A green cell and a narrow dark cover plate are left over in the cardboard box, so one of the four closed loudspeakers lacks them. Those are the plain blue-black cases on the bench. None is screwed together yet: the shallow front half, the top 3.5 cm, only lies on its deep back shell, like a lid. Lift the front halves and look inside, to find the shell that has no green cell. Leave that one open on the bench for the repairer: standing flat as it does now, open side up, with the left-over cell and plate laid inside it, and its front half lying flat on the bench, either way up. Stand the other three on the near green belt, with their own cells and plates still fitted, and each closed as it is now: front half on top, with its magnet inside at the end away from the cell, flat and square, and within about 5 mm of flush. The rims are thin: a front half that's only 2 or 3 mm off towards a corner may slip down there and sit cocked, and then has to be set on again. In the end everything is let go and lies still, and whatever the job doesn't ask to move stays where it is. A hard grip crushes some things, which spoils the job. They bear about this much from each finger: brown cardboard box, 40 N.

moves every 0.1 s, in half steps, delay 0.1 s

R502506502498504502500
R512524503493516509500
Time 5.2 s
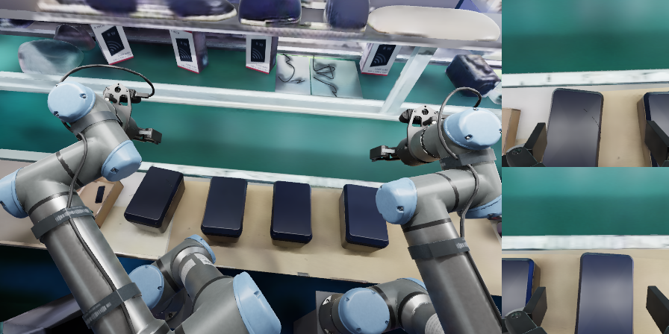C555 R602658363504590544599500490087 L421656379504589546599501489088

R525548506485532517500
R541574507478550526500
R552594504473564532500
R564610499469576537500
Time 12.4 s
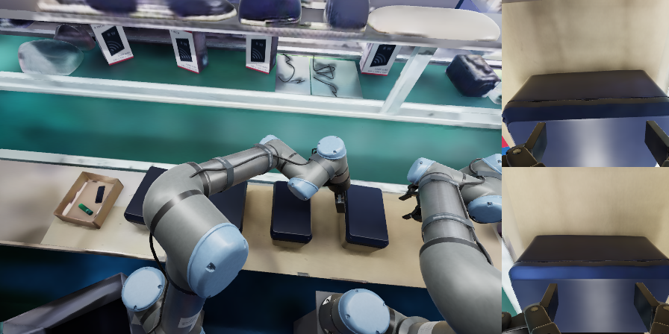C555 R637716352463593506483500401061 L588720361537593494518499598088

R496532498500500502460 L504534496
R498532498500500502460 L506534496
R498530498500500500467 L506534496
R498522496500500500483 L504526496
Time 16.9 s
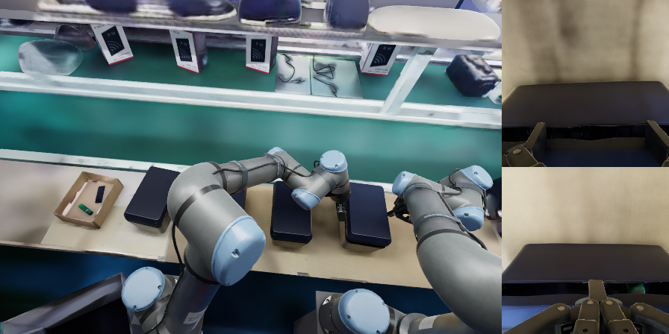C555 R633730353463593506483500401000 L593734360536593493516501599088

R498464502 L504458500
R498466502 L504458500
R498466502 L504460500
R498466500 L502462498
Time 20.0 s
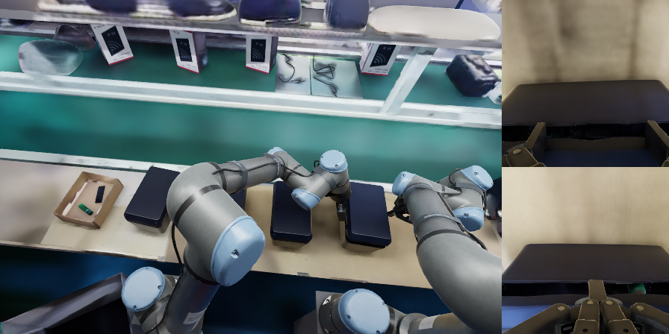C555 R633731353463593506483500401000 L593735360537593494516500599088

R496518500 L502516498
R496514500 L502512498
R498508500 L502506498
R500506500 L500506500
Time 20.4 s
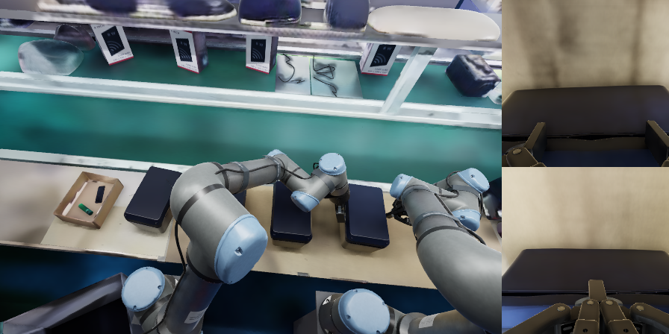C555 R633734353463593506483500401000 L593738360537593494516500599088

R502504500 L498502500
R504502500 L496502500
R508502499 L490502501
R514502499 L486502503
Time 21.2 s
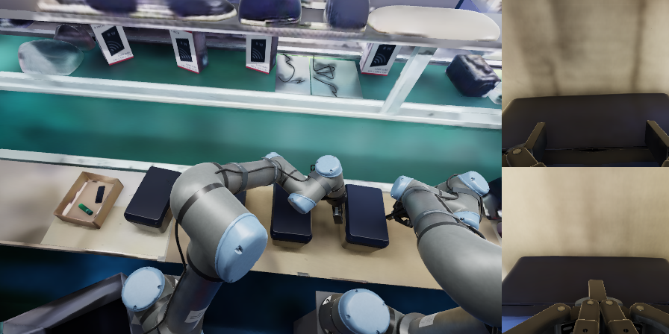C555 R635737352463593507483500402000 L591741360537593494516500599088

R496532500 L502532498
R492524501 L504526500
R490520501 L506522499
R488512501 L510512499
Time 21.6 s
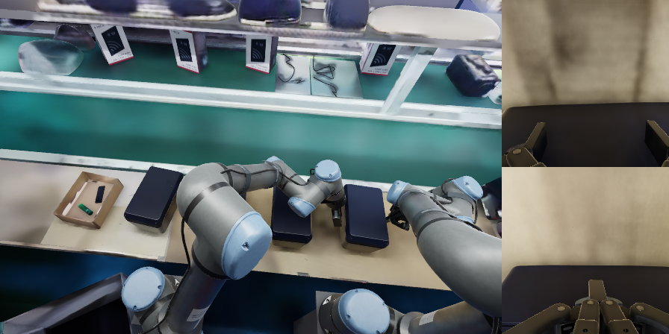C555 R634742352463593507482500402000 L592746359537593494516500599088

R490506501 L510506499
R490502503 L510498499
R492500503 L508500497
R494500501 L506498499
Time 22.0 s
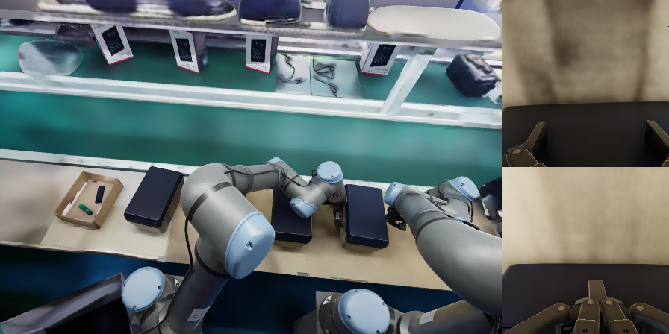C555 R632743352463593507482500402000 L594747359537593494516500599088

R496498500 L504498500
R496494500 L504492500
R496492500 L504488500
R496480500 L504476500
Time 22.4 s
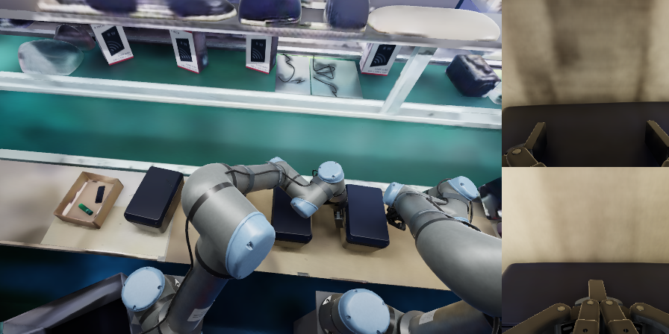C555 R632743352463593507482500402000 L594747359536593494516501599088

R496472500 L504464500
R496464502 L504456500
R496466502 L504458500
R498464502 L504458500
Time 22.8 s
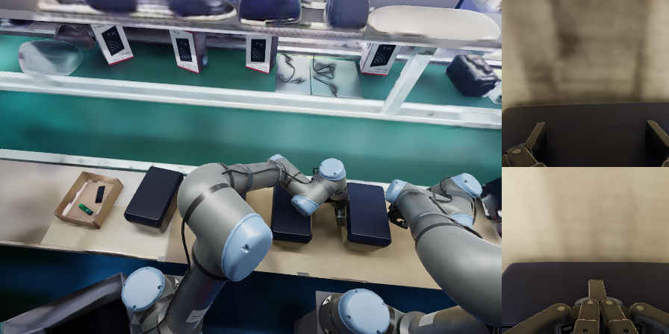C555 R631738352463593507482500402000 L594743359536593493516501599088

R498464502 L506458499
R498464502 L506458499
R498478500 L504470500
R496490500 L504482500
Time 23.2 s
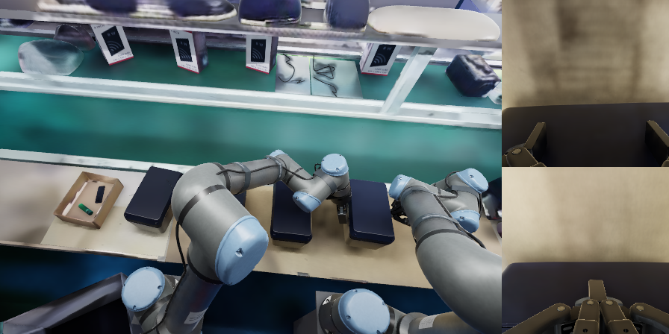C555 R632732352463593507482500402000 L594737359536593494516501599088

L504490500
L504492500
L504492500
L504492500
L504492500
L504492500
L504492500
L504492500
L504492500
L504492500
L504492500
L504492500
R495498512 L503492510
R494498525 L502492522
R495498535 L503492532
R495500535 L503496532
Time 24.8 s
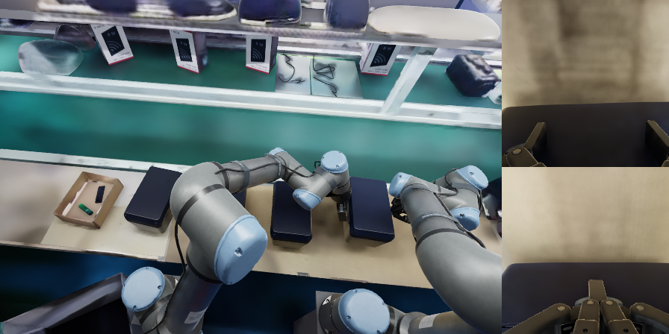C555 R631732355464593507482500402000 L594736361536593494516500599088

R495500535 L503496532500498498500
R493500537 L501496532
R493500537 L501494532
R493500533 L501494530
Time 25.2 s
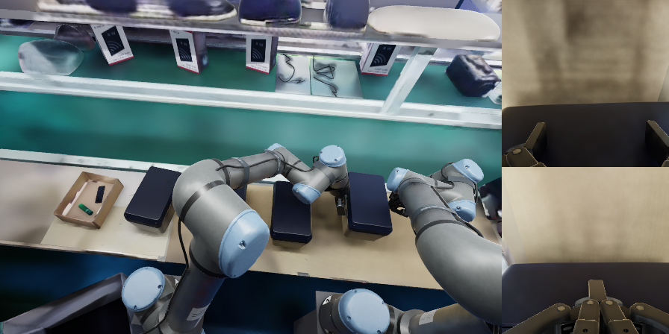C555 R631732361464593507482500402000 L593736367536593494515501599088

R493500533 L503496530
R493498533 L503496530
R493498537500498502500 L503496532
R493498535 L503494532
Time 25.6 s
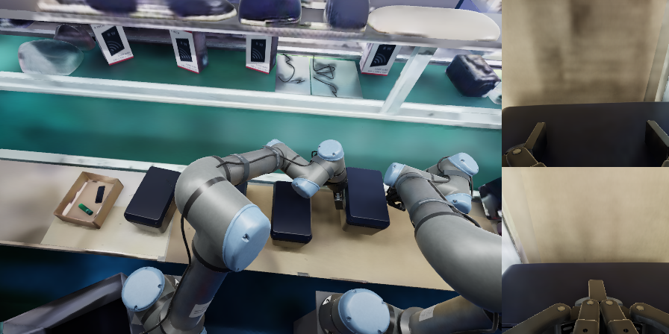C555 R631732366464593507482500402000 L593736373536593494515500599088

R493500535 L503496532
R493500535 L501496530500498498500
R493500535 L501496530
R493500535 L503496530
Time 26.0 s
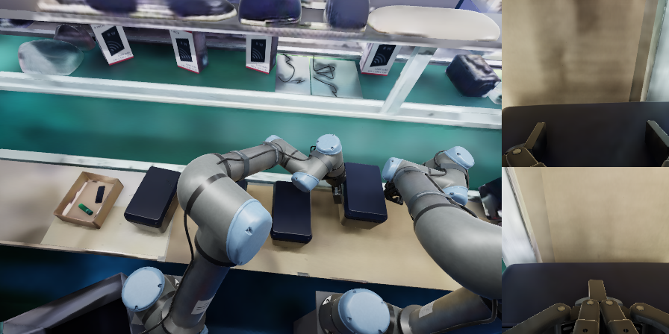C555 R630732372463593506483500402000 L592736378536593494514500599088

R493500533500498500500 L503496532
R493500535 L503496532
R493498535 L501494532
R493500535 L503494532
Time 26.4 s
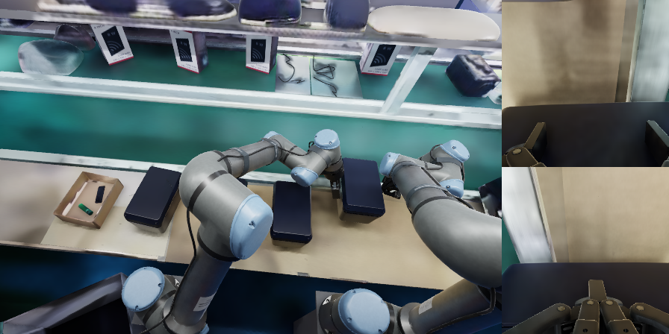C555 R630732378464593506483500401000 L592736384536593495513501599088

R491500533 L503494530
R493500535 L503496530
R493498535 L503496530
R493500533500498502500 L503496530500498498500
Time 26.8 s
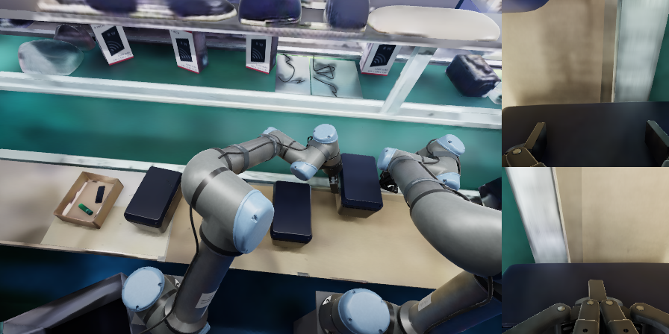C555 R629732384464593506483500401000 L591736390537593495513500599088

R491500533 L502496528
R491500535 L501496530
R491498535 L501496532
R491500535 L503496532
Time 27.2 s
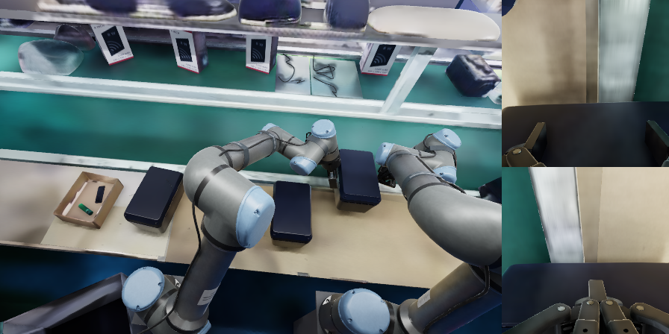C555 R629732390464593506484500401000 L591736395537593495512501599088

R491500533 L503496530
R491500535500498502500 L503496532
R491500535 L503494530
R491500533 L503494530
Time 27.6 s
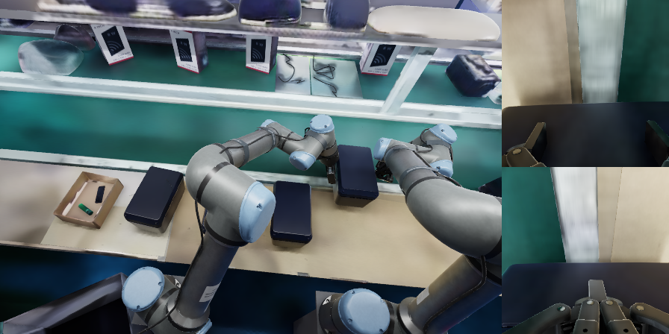C555 R629732396464593506484500401000 L590736401537593495512501599088

R491500533 L502496528502498498500
R491498533 L503496530
R491498535 L503496532
R491500535498498502500 L503496532
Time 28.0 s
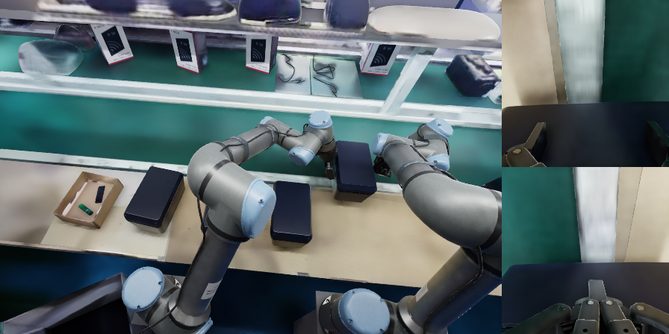C555 R628732402464593506485500401000 L590736407537593496511500599088

R491500535 L503496530
R491500535 L503496530
R491500533 L503496530
R491500533 L503496530
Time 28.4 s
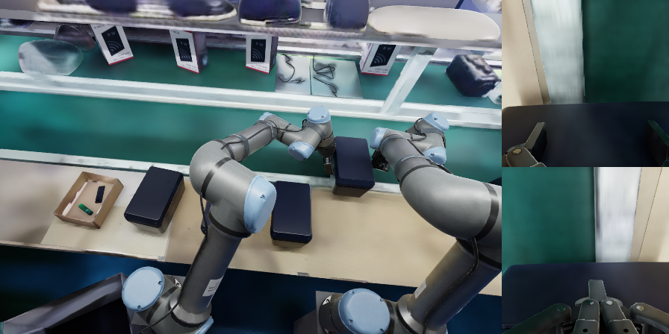C555 R628732408464593505485500401000 L590736413537593496511500599088

R491500533500498502500 L503496530
R491500535 L503496530
R491500535 L503496530500498500500
R491500535 L503496530
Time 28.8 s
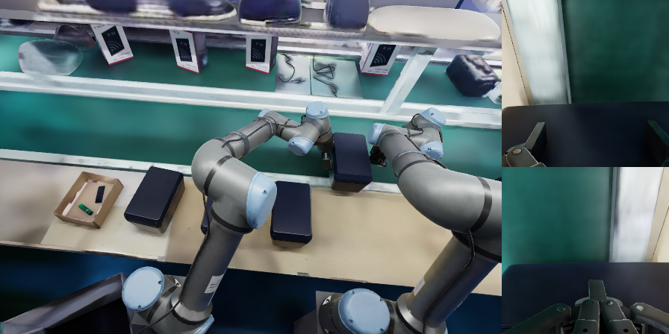C555 R627732414463593505486500401000 L589736418537593496511500599088

R489500535 L503496530
R489500535 L503496530
R489500533500498502500 L503496530
R489500533 L502496528
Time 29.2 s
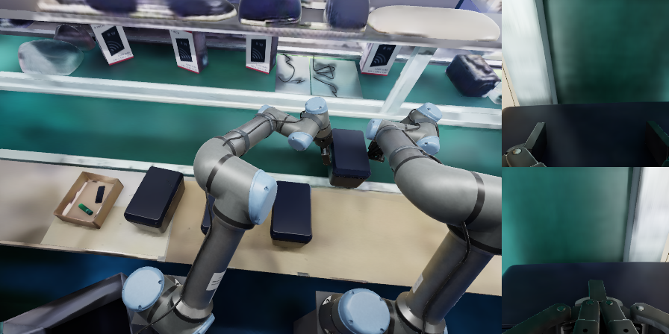C555 R627732420463593505486500401000 L589736424536593496510500600088

R489500533 L503496530
R489500535 L503496530
R491500535 L505496530
R489500535500498502500 L503496530
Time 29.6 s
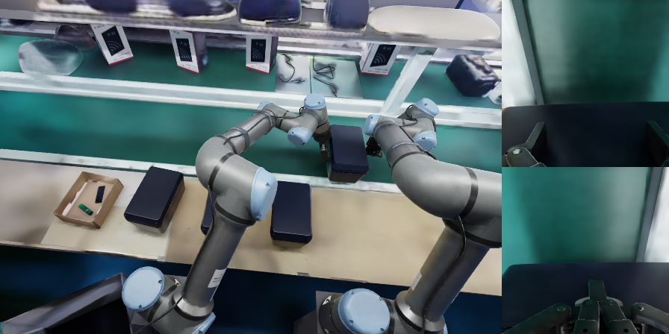C555 R627732425463593505487500401000 L588736430536593497510500600088

R489498535 L505496530500500498500
R489498535 L503496530
R489500535 L504496528
R489500533 L502496528500500498500
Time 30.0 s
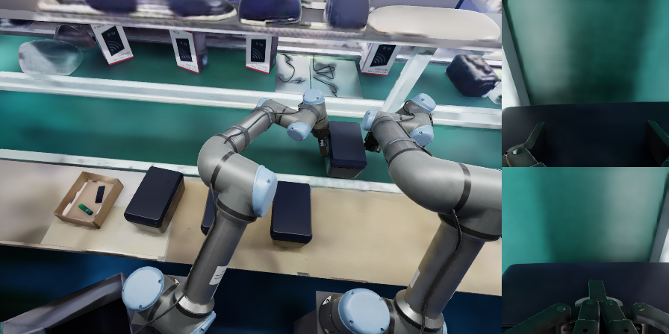C555 R626732431463593505487500401000 L588736436536593497509500600088

R489502533500498502500 L504498528
R489504533 L504500528
R489506533 L504502528
R489506533 L502502526500498498500
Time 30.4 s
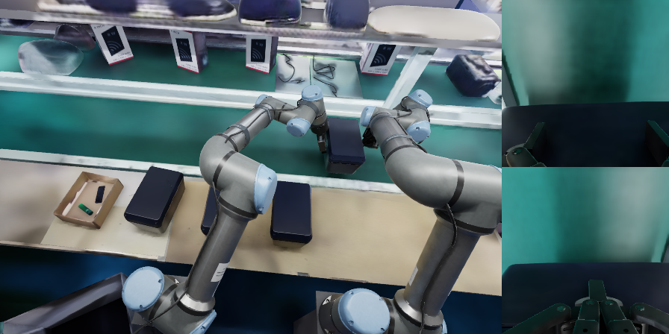C555 R626732437463593505488500401000 L587737441536593497509500600088

R488512529 L504508524
R488518527498498500500 L504514522
R490522523 L506518520
R489526517 L505520514
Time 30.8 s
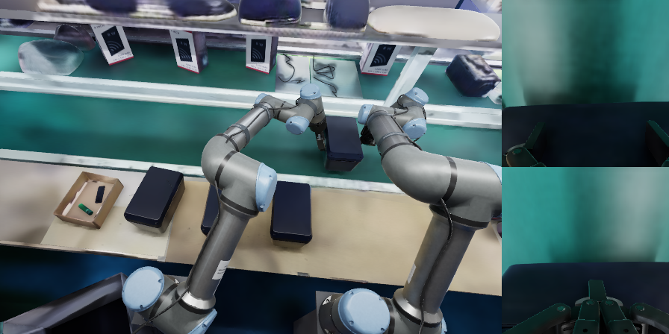C555 R626734442464593504488500401000 L587739446536593497508500600088

R491530509 L506524505
R491532507 L506528503
R490536505 L506530501
R490530505 L506526501
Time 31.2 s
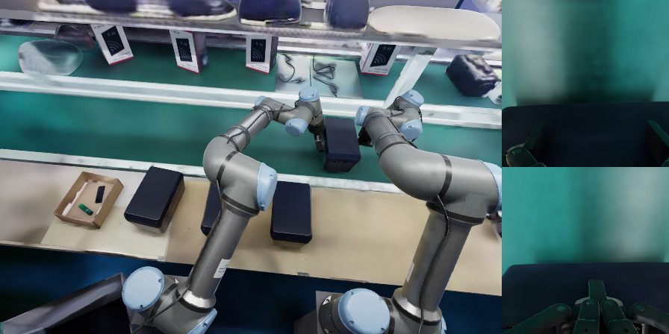C555 R626740444464593504488500401000 L587745448536593497508500600088

R490526503 L506520499
R490522501 L506516497
R490518501 L504514498
R492514501 L504510500
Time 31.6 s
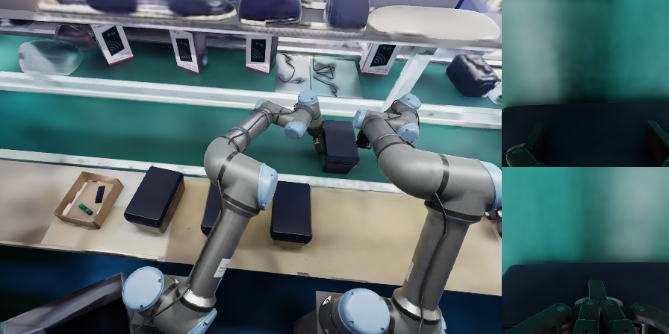C555 R625744444464593504488500401000 L587748448536593497508500600088

R494510501 L502506500
R496508500 L502506500
R500506498 L498504500
R504506498 L494502501
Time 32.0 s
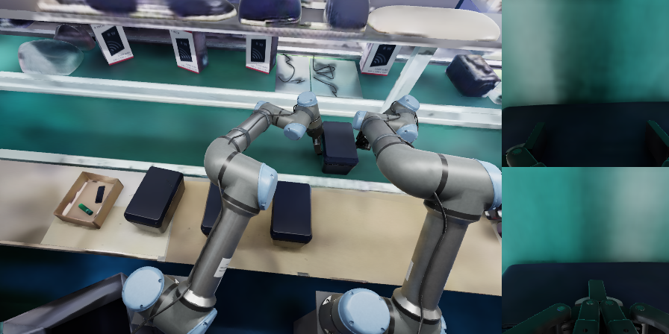C555 R625745444464593504488500401000 L587750448537593497508500600088

R510494497 L486492501
R518486496 L480478502
R524476498 L476468504
R522474500 L478472502
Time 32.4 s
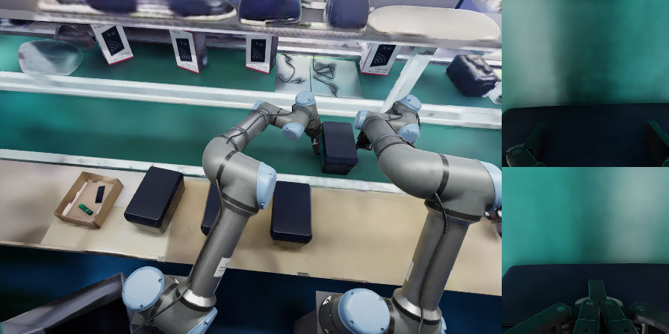C555 R627744444463593503489499401000 L585748448537593497508500600088

R516470501 L484470503
R510468499 L490468501
R508464499 L494462503
R506464499 L494460503
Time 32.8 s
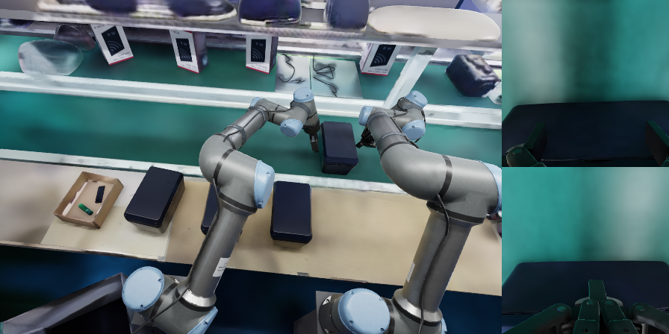C555 R629739444463593503489499401000 L582744448537593497508500600088

R506464499 L494460503
R506464499 L494460503
R506464499 L496460502
R506466499 L496462504
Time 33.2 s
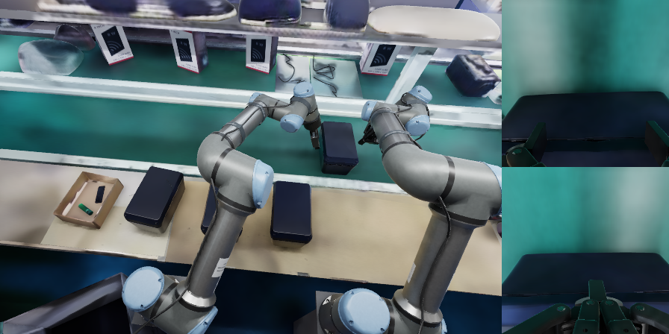C555 R630733444463593503489499401000 L581738448537593497508500600088

R506466499 L496462502
R506466499 L494460503
R506464499 L494460503
R506464499 L494460503
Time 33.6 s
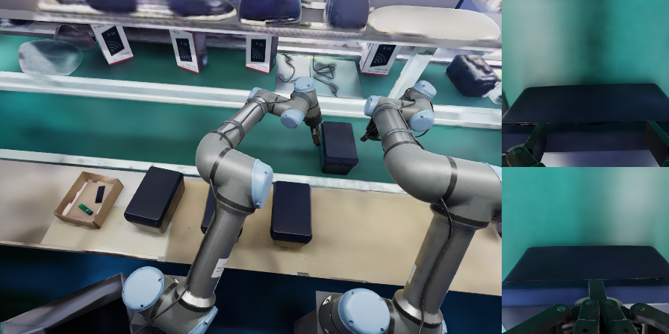C555 R630728443463593503489499401000 L581732448537593497508500600088

R506462499 L496460502
R506464499 L494460503
R506464499 L494460503
R506474499 L496470502
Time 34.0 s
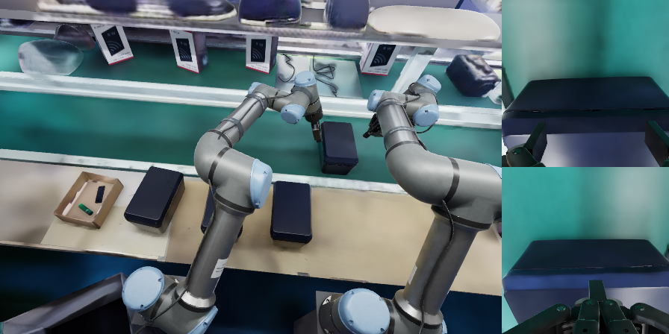C555 R631721443463593503489499401000 L580726448537593497508500600088

R504486500 L498482502
R504496500 L498492502
R502498500 L498496502
R502498500 L498496502
